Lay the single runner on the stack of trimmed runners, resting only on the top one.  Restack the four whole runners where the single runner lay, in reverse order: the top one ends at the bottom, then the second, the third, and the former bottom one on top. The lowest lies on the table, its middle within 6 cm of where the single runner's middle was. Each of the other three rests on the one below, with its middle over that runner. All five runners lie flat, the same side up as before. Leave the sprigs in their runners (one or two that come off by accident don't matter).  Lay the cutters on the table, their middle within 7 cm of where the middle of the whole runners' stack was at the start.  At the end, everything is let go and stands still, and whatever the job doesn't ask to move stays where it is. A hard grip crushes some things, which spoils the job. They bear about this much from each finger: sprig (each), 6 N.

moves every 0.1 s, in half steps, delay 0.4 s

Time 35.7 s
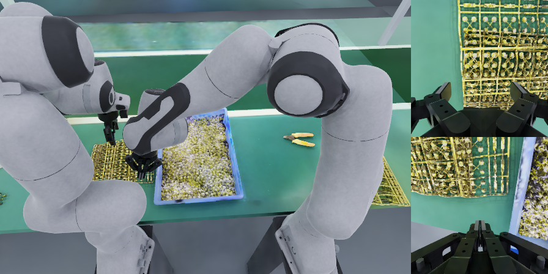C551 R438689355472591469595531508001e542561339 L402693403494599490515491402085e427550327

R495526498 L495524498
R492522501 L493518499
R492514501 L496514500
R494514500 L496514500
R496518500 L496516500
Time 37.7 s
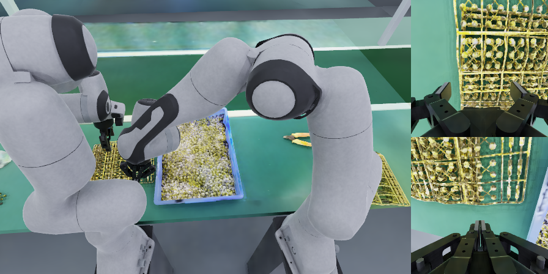C551 R433697354473591470595531508001e534568343 L396701402493599490516491402085e425553335

R494502507 L504506499
R497498508 L504500494
R497500510 L505500491
R496500510 L505498491
R496500510 L504496490
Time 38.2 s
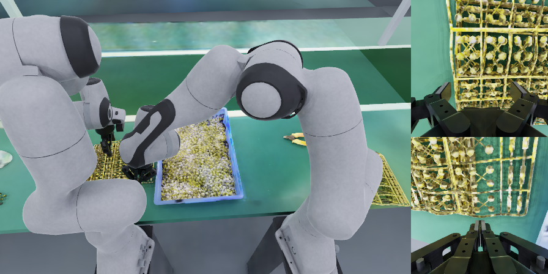C551 R432705356472591469594532508001e532572346 L396708401494599490516491402085e424555340

R496500510 L504498490
R496500510 L504500490
R496500510 L504500490
R496490510 L504492490
R496482510 L504482490
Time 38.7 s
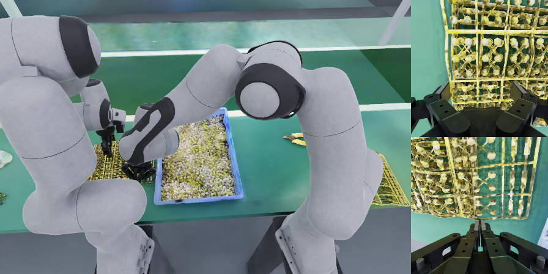C551 R432705357472591468594532508001e532572347 L396708400494599491516492402085e424555339

R493462509501500497499 L503468490499500496500
R489448509502500495499 L500462489499500492500
R489438509504500490499 L500456489499500487500
R492438507505502485499 L504454490499500487500
R497462510504502490499 L510472492499500492500
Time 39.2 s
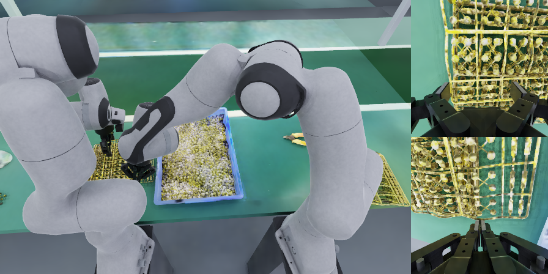C551 R431702357473591468595531508001e532571346 L396704400494599491516492402085e424553336

R497486510 L510492492
R500506511 L507508491
R496502510 L506506493
R493494509 L506502493
R495494509 L506502493
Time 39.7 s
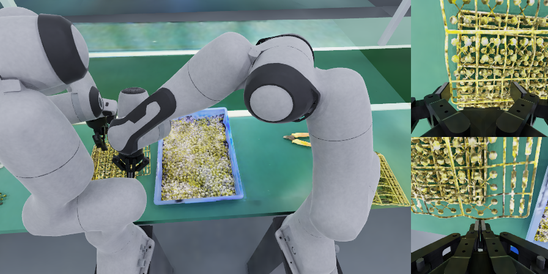C551 R430691357481593469597522508001e534567341 L395696399501600492516492402085e424550328

R495496509 L507502491
R495496509 L507502491
R495496509 L507502491
R495496509 L508502493
R495496509 L508502493
R495496509 L507502491
R495496509 L507502491
R495496509 L507502491
R520486513 L533492495
R544474519 L558482500
R563470522 L579478503497502499500
R560474521 L575484498
R557488518501502504499 L569494496
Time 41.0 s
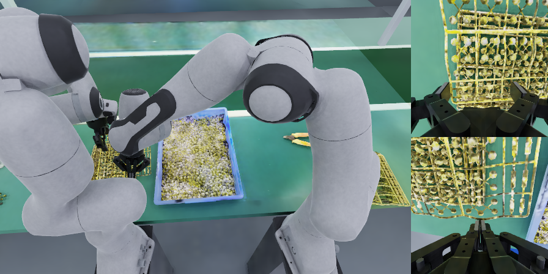C551 R431691357481593470597522508001e536566341 L396696400501600493516493402085e425550327

R560494521 L573498499496502500500
R561494523 L576500502
R558494522501504504499 L576502502
R558494522501504504499 L575502500
R558494522 L575502500
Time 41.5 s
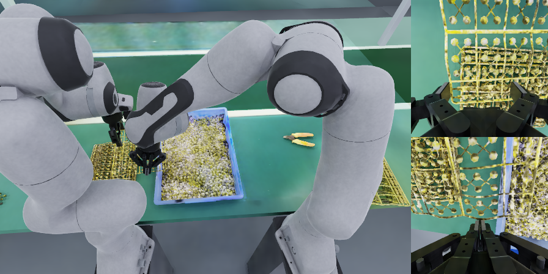C551 R448687360481593469597522508001e545559338 L414692403501600493515493401085e429549324

R558494522504502505499 L576502502497502497500
R557494522504504505499 L574504502
R558494522503504503499 L576504502496502500500
R561494523 L576504502
R561494523 L577502503
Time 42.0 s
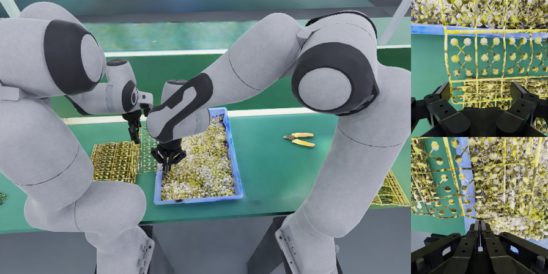C551 R465687363481593469597522507001e554554334 L431691406501600493514493401085e432549325

R559494524 L572504501
R558494522 L574502501496502500500
R558492520 L576502502
R560492521503504503499 L577502503
R558492522503504503499 L576502502497502499500
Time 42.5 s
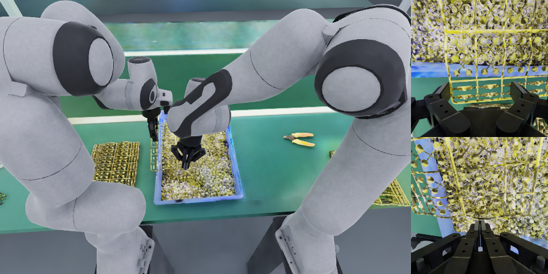C551 R483688366481593470597522506001e562550329 L449692409501600492513492401085e436550328

R560494521 L576502502
R560494521 L576502502
R558494522501502504499 L577502503
R558494522 L575502504496502501500
R558494522503502503499 L574500502
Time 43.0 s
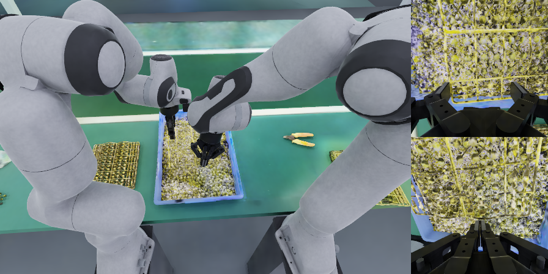C551 R500687369480593470597522505001e569548324 L466691412501600493511492401085e440552333

R564496513 L573500509
R569500500 L565498521502502499500
R568498503500502500499 L564500519
R567498505 L569500515
R567500505 L567498516
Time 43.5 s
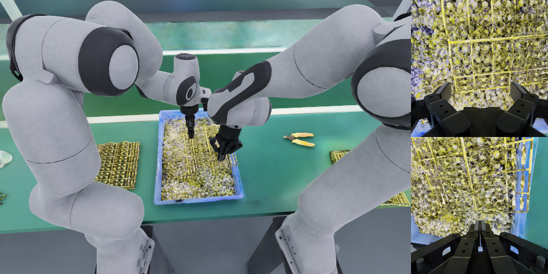C551 R516687374478593472597523503001e575546320 L485692414501600491510491401085e445555337

R567500505 L568498518
R567498505 L568498518
R566498504498502501499 L568500518501502502500
R564498504 L568500518
R564500504 L568498518
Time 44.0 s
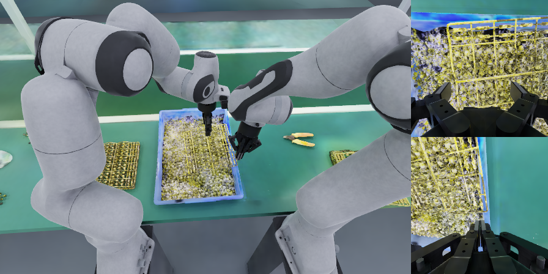C551 R533687377478594472597523502001e580546316 L502692417502600491509491401085e451559343

R564498504 L568498518
R564500504 L567500516500502500500
R565502506 L568502518
R562514503498502501499 L565514517
R560526504 L561524518
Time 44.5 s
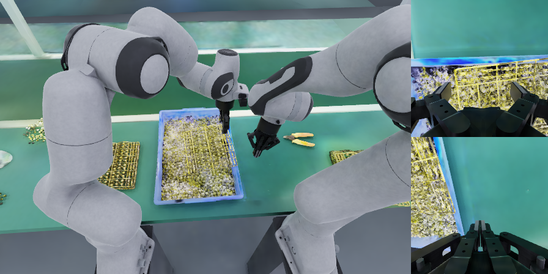C551 R550687380478594472597523501001e583546315 L520692420501600491508491401085e457565348

R546546503 L549542515
R536556505 L539552512
R515564500 L522560511
R506566500 L515564509
R497554499 L505552507
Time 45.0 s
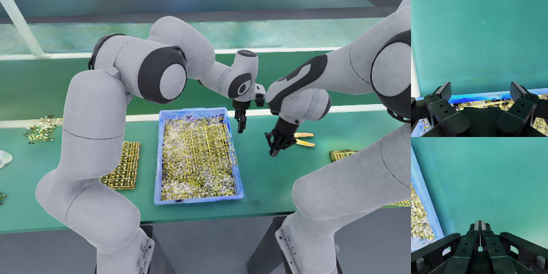C551 R566692382478593472597523500001e584546320 L536697423501600491507491401085e465573354

R497540499 L503536507
R496522500 L502518506
R495518498 L502514506
R497510497 L502508506
R497504497 L502504506
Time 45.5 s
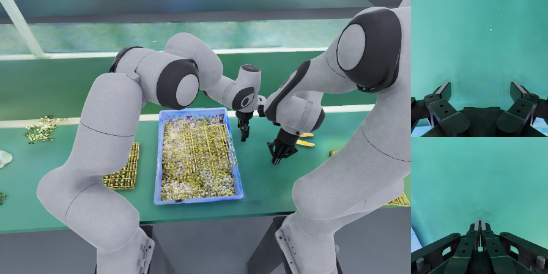C551 R569706383478593472597523500001e580549336 L539712424501600491507491401085e470582359

R499498492 L500498511
R502498484 L497498514
R505498481 L495498519
R505498481 L495498519
R502488484 L498490516
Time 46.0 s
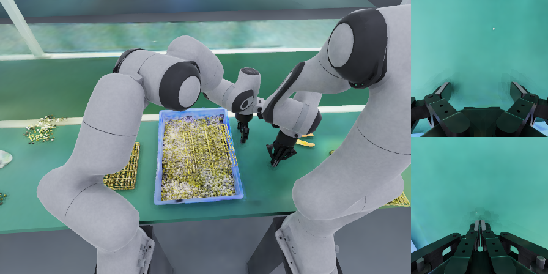C551 R569709383478593472597523500001e579550340 L539713424501600491507491401085e470584360

R500480485 L499482513
R499458487 L502458510
R500442489 L500440506
R499458492 L501456502
R501486491 L500488500
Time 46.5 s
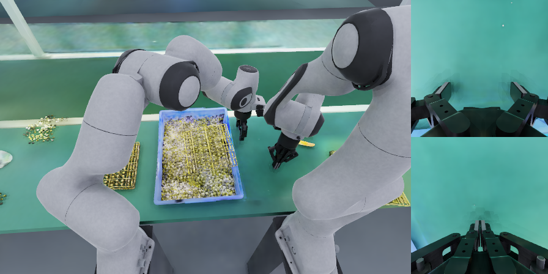C551 R570707379478593472597523500001e580549336 L538712428501600491507491401085e469583360

R499508492 L500510500
R499504496 L503504503
R495498498 L503494503
R496500495 L503496501
R497500497
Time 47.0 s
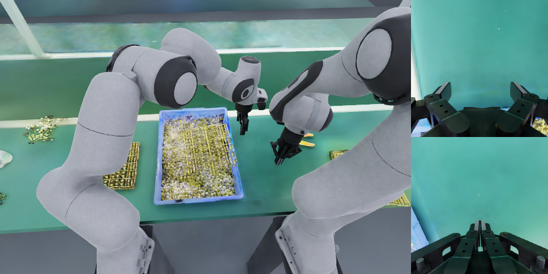C551 R571700378478593472597523500001e583547325 L537705428500600491507491401085e468580359

hold
hold
hold
hold
hold
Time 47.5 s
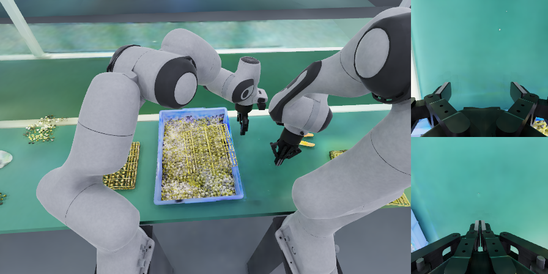C551 R570700378478593472597523500001e584546323 L538705429501600491507491401085e467579358

hold
R497470499 L498470501
R496442500 L496442500
R479436496504500499499 L471436492
R463456489505498496499 L451456485499500498500
R444488484506496493499 L435488483501498497500
R438498486509496494499 L433498484503496497500
R437502489509496496499 L433500479503496497500
R438504486509498494499 L433502479502498495500
R438502491509498494499 L430500483503498497500
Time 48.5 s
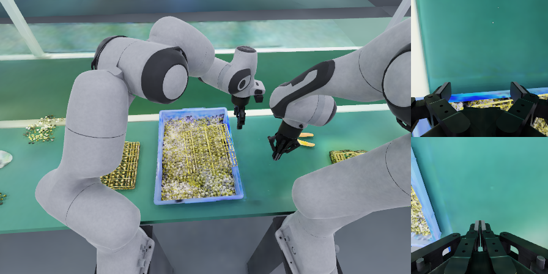C551 R562689377479594474598522502001e586546310 L529693427502600491508491401085e462571354

R437502489509496496499 L433500484503496497500
R439502488509498496499 L434500481503496497500
R439500488509498496499 L432500482502498495500
R437500489509496494499 L432500482503498497500
R437502489509498494499 L435498483503496497500
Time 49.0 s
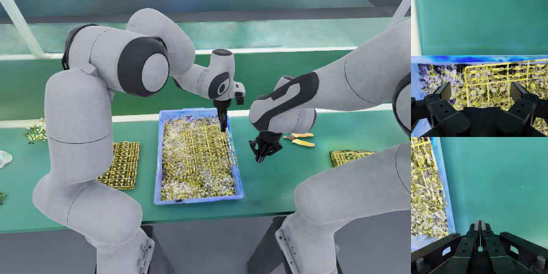C551 R546689373484597481598518508001e585546306 L512693423505600493511493401085e454563348

R436504491509498496499 L436498481503496497500
R438504491509498496499 L435500483
R463504493 L459500489503498497500
R468502496503498497499 L469500493
R470502499506498498499 L468500491
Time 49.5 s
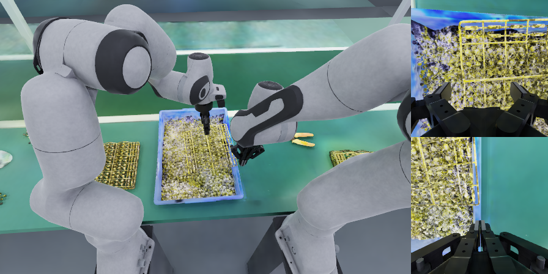C551 R529689370488599489598514512001e582546306 L495693419508600495514494401085e447557342

R460502497506498498499 L459500489501498497500
R474504493 L470498495
R487510499501500497499 L484506493
R488516503 L492514497
R487518501504500499499 L488516498
